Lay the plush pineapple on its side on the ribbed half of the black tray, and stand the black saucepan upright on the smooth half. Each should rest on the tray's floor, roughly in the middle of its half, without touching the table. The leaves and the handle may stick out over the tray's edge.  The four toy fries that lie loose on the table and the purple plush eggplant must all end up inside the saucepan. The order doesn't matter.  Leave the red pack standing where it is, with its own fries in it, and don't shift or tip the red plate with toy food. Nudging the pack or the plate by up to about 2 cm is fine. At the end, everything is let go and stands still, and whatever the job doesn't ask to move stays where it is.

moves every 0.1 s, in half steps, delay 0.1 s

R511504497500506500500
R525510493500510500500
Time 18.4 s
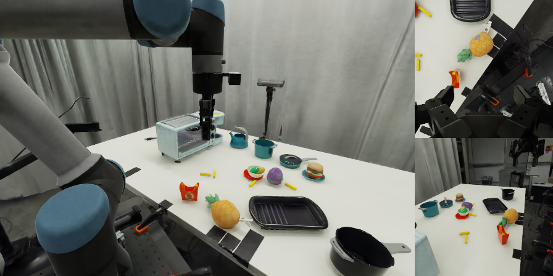C522 R496551372498600501493500400085

R561524480500530500500
R593538470500546500500
R629554457500574500500
R658566449500598500500
R671572443500616500500
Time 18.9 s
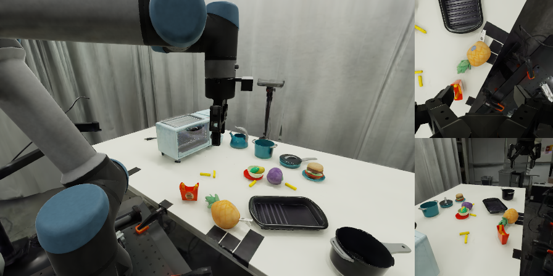C522 R504554370499600501479500402085

R677574441500630500500
R673572442500636500500
R667570444500640500500
R661568446500640500500
R655566447500642500500
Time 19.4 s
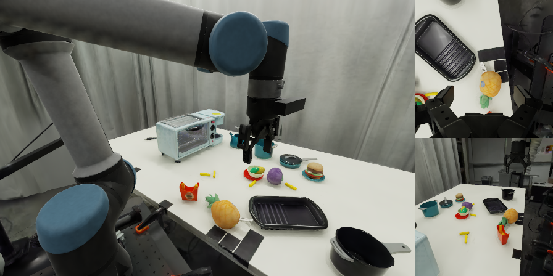C522 R532565361500600501421501439085

R654564448500642500500
R652564448500642500500
R650564449501642502500
R650564449501642502500
R652566448501642502500
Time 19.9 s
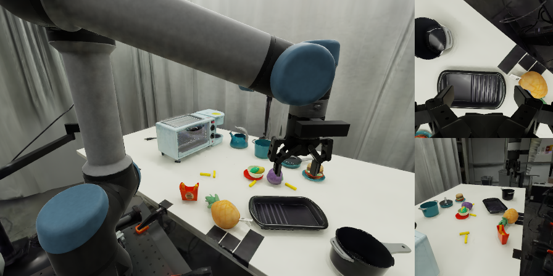C522 R555574353501600501400501508085

R655566447499642502500
R661570446499642502500
R667572444499642502500
R673574442498640501500
R678578440500636500500
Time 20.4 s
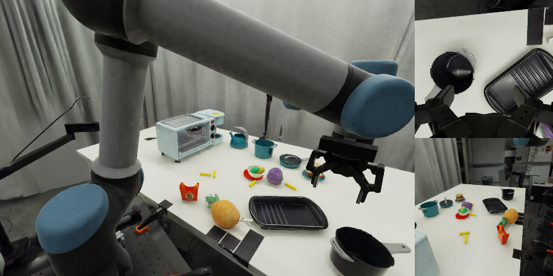C522 R576582346500600500427500568085

R667574444500618500500
R655570447500600500500
R629558455501576502500
R604548463501556502500
R575536471501536502500
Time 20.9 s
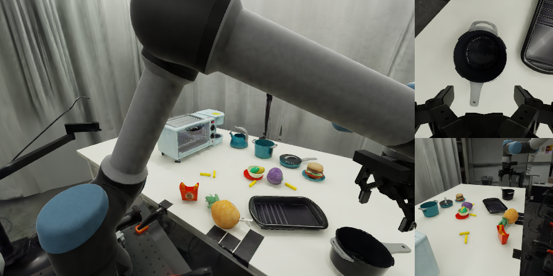C522 R603593338501600500484500599085

R553528480501520502500
R531520486501510502500
R519514492
R509510495
R503508497
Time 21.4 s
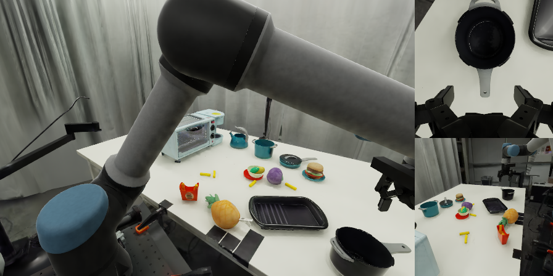C522 R611596335500600500495500600085

R499506498
R498506499
R498506501
R498504501
hold
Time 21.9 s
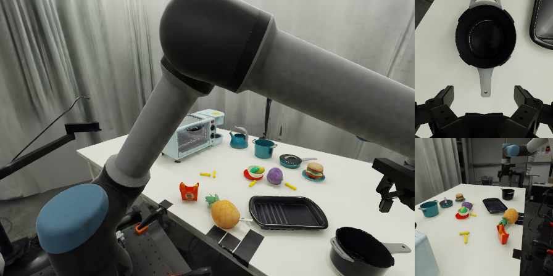C522 R611597335500600500496500600085

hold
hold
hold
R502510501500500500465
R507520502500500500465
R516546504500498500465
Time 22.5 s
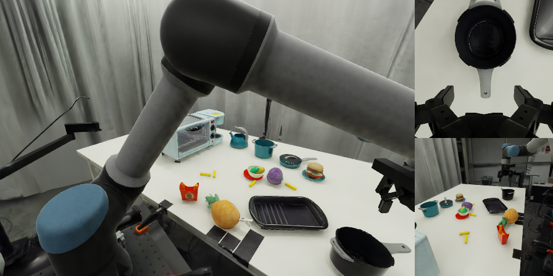C522 R611597335500600500496500600085

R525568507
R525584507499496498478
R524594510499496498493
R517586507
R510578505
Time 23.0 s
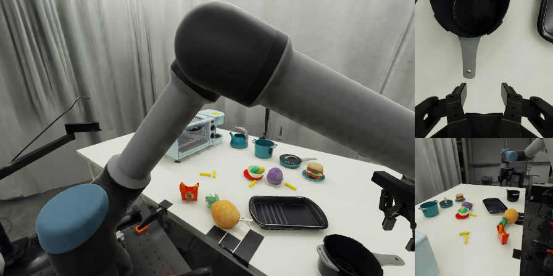C522 R614607335500600500495500600050

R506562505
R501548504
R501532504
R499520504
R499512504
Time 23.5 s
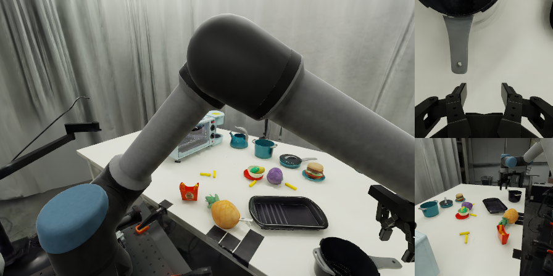C522 R615616335500600500494500600050

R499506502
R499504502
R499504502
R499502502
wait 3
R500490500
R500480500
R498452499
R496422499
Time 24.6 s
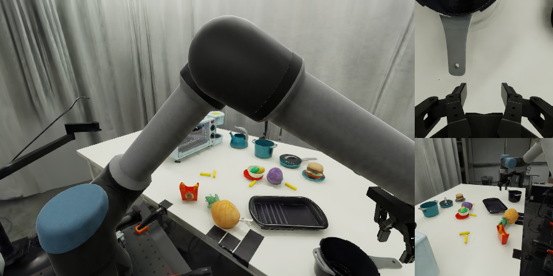C522 R615617336500600500494500600050

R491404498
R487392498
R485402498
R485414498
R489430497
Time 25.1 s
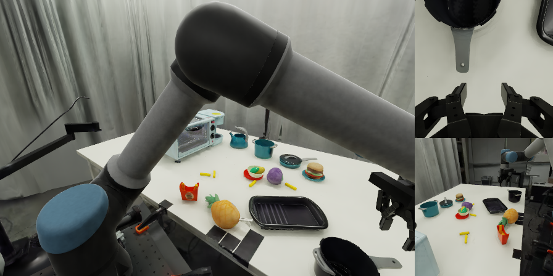C522 R613606336499600500494500600050

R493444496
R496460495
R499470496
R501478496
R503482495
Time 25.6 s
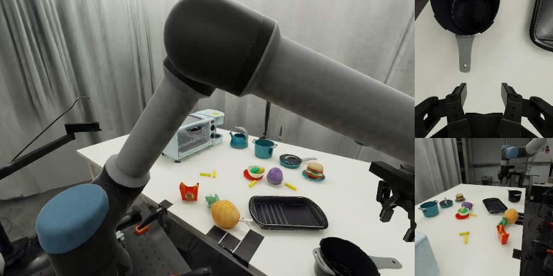C522 R611600336499600500494500600050

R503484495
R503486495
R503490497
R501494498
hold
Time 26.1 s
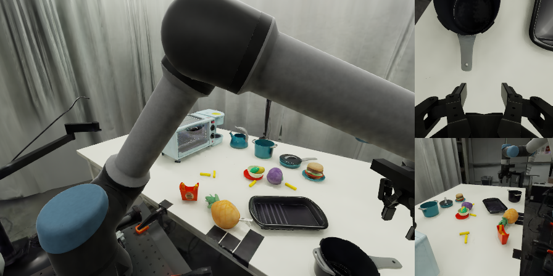C522 R611598336500600500494500600050

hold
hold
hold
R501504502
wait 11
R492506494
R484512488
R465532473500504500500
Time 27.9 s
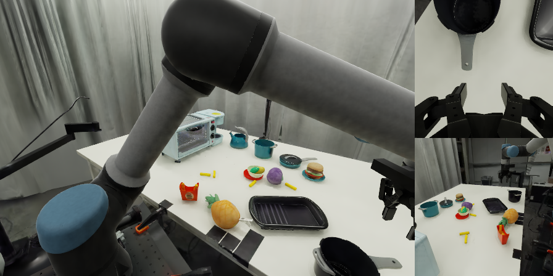C522 R611598335500600500494500600050

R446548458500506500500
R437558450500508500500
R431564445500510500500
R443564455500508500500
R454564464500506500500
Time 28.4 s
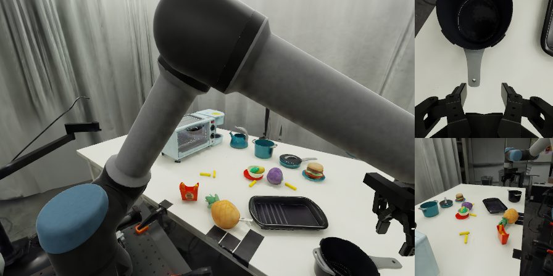C522 R605605330500600500497500600050

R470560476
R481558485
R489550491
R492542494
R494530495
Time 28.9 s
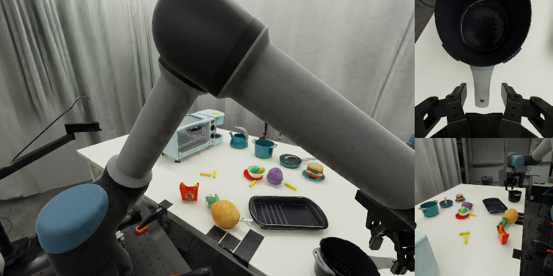C522 R601614327500600500499500600050

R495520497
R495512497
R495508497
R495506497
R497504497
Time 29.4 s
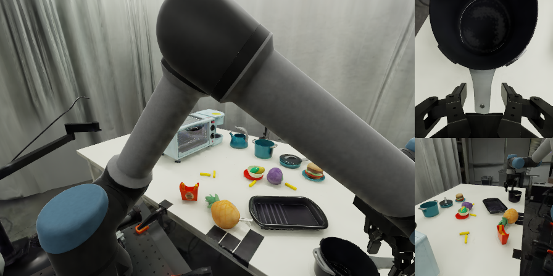C522 R600617327500600500499500600050

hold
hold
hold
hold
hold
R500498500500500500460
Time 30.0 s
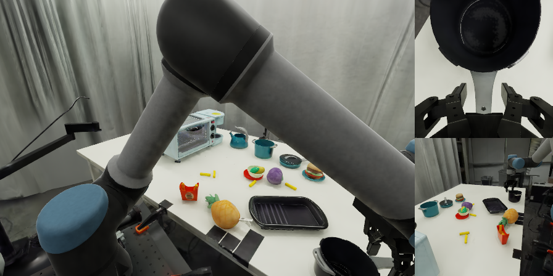C522 R600618326500600500499500600050

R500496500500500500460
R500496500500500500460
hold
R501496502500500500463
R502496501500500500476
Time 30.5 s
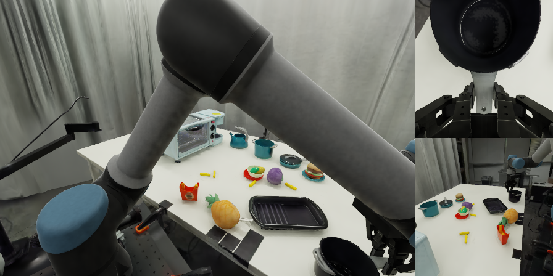C522 R600618326499600500499500600024

R502496501500500500475
R502496499500500500475
hold
R500488500
R500478500
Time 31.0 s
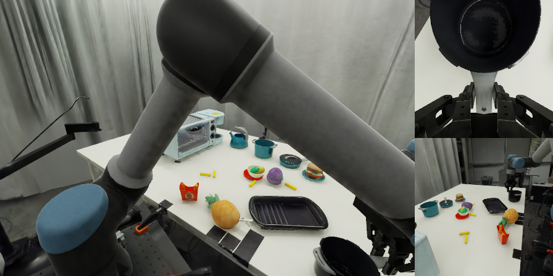C522 R600617326499600500499500600024

R498458515499494498490
R494440529499488498490
R486436571499470498490
R477436611500456500490
R469446647500436500490
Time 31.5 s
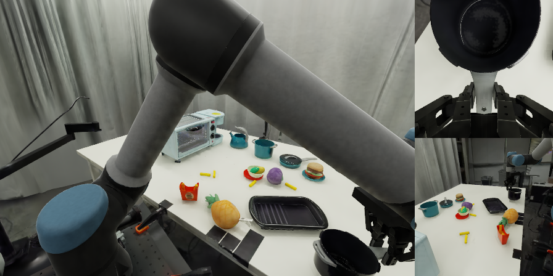C522 R599611330500600500494500600024

R464456672500422500490
R460466687500408500490
R456474697500400500490
R456482701500394500490
R454486704500392500490
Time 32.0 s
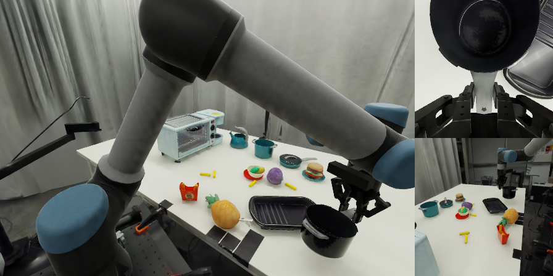C522 R594605355500600500455500589024

R456488703500394500490
R456492701500398500490
R458500688500410500490
R460506673500422500490
R466518639500440500490
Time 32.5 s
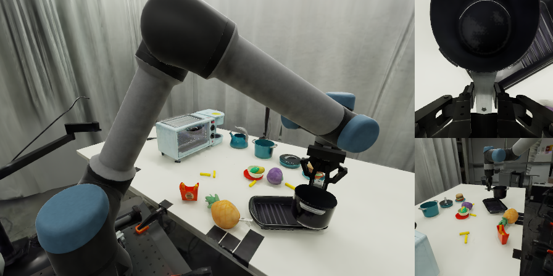C522 R588602384500600500416500554024

R474528610500454500490
R482548572500470500490
R488566545500480500490
R495570525500488500490
R495570512501492502490
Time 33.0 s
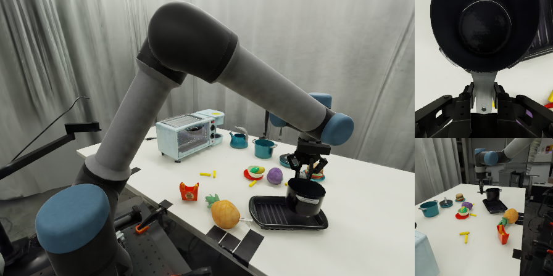C522 R585605399500600500406500534024

R495562506
R495554504
R494542502
R496530501
R496522501
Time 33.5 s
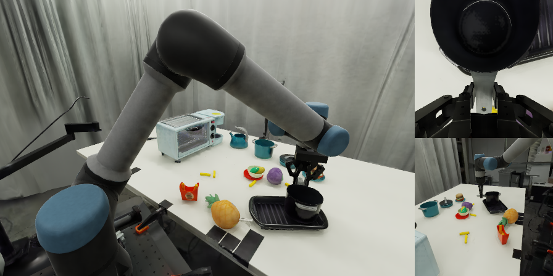C522 R585613401500600500405500531024

R496516501
R496514499
R496512499
R496510499
R496508501
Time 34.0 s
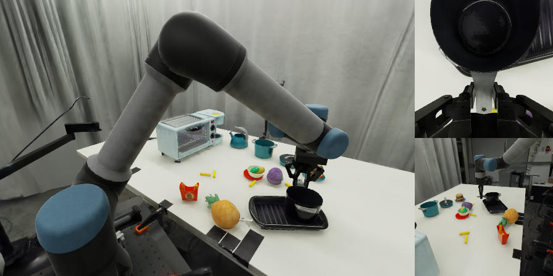C522 R585615401500600500405500531024

R496504501
R498504501
hold
hold
hold
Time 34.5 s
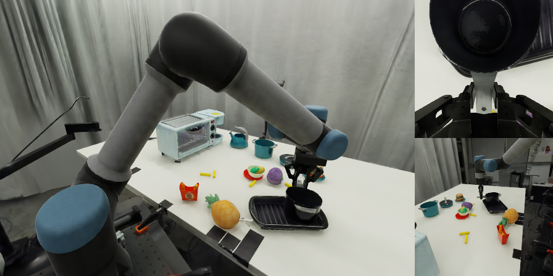C522 R584616401500600500405500531024

hold
R498498499498500501519
R499498498498500501519
R499498498498500501519
R500496500499500498519
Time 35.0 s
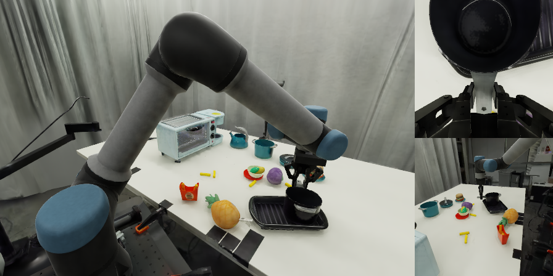C522 R584616401500600500405500531024

R502484499499500498515
R502472501
R502456508499492498500
R504440513502484499500
R505440544502456499500
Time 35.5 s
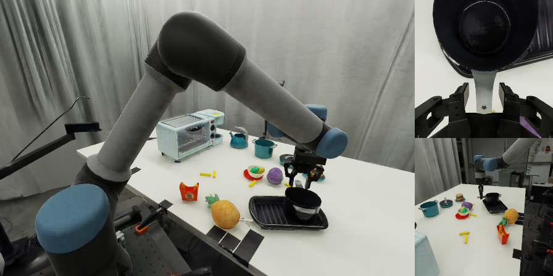C522 R584615401499600499405499530043

R507444571502428499500
R507458594501404498500
R508470610501386498500
R507492615501382498500
R505508615500382500500
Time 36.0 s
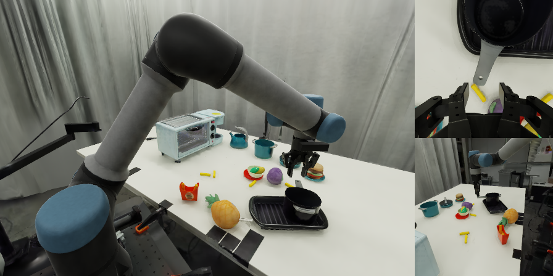C522 R584608409499600500400499500043

R505524594500402500500
R503536574500422500500
R504536549500450500500
R503534530502470499500
R503524516502484499500
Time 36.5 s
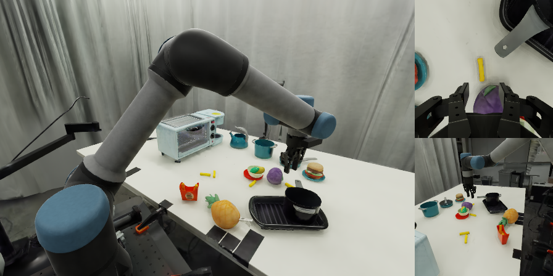C522 R585611424499600499413499450043

R503514510502492499500
R504506505
R503502503
hold
hold
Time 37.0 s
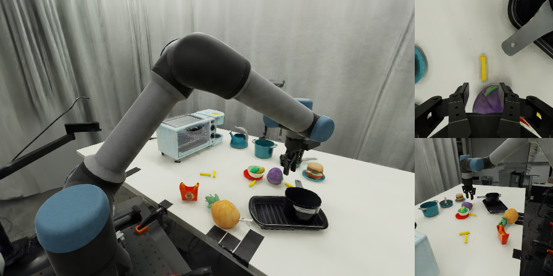C522 R585614425499600500417499444043

hold
hold
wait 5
R502512493500500500490
R507524488500498500490
R511552480499496498490
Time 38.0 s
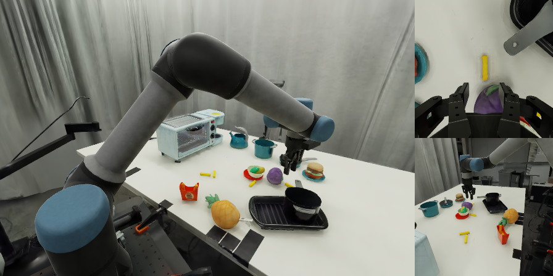C522 R585614426500600500417500444043

R515576473
R512584476
R507586481
R502572487
R500558492
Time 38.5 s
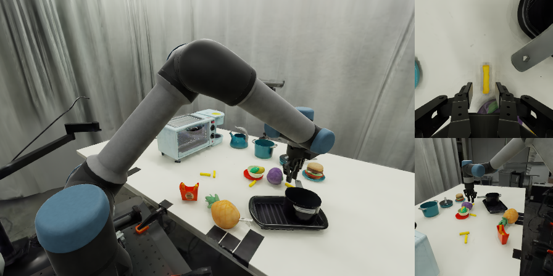C522 R588623423501600500418501442033

R498540492
R496526495
R496516495
R496510495
R496506495
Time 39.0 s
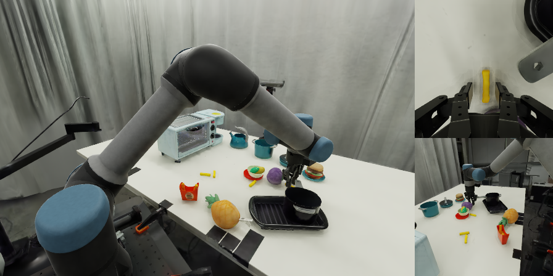C522 R588629423501600500418501442033

R497506497
R499504496
hold
hold
hold
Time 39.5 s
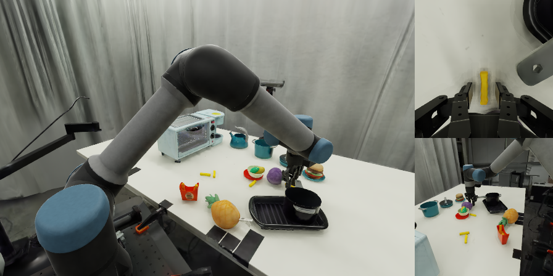C522 R587630422501600500418500442033

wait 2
R501498502500498500467
R501498502500498500467
R501498502500498500467
hold
R501498502500500500480
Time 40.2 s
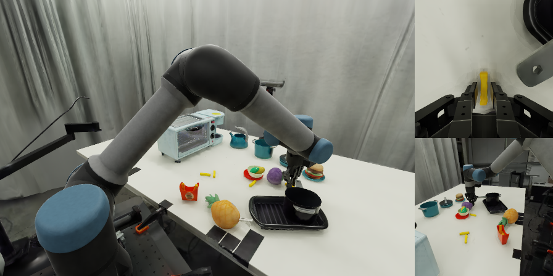C522 R587630422500600500419500442020

R501498502500500500490
R501498502500500500490
R501486502500502500490
R500474500
R498434499499506502490
R498398499497510505490
R497354490494516508490
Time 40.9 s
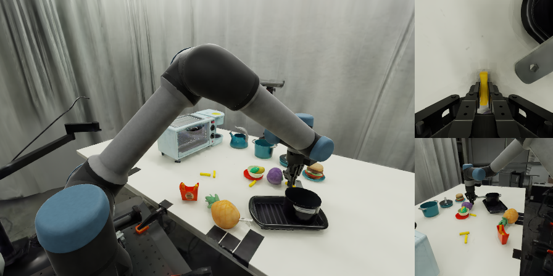C522 R587627422500600500418499443010

R495320485493522511490
R489306464491528513490
R483300444490532516490
R474336412491534517490
R464372386491534517490
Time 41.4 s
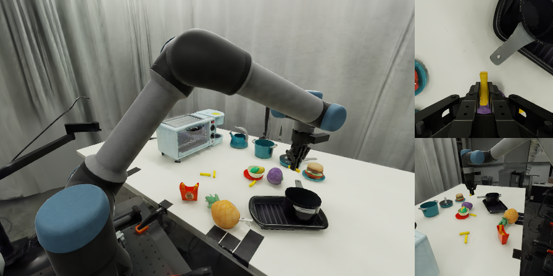C522 R586603419493600496412492452010

R455438357493536519490
R449492338493538519490
R447540328493538519490
R444570327494536521490
R451588350495532518490
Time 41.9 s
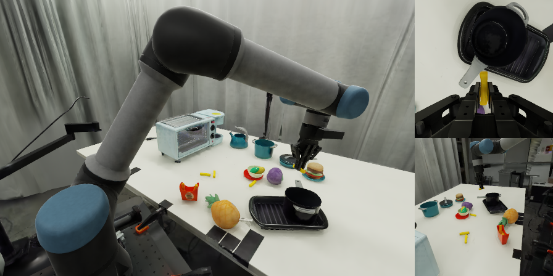C522 R580595398482598494407481470010

R458598373496526516490
R470602413497520511490
R481602443498516509490
R484594467499512504490
R484586482501508502490
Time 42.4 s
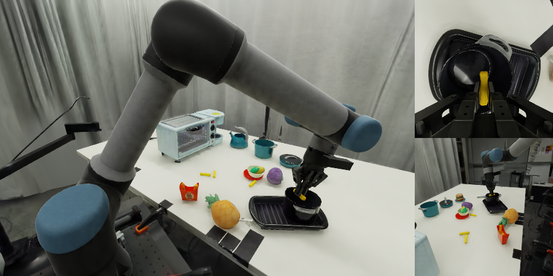C522 R575608381474596495405474482010

R484570490
R486556494
R489538497
R493524498
R495514497
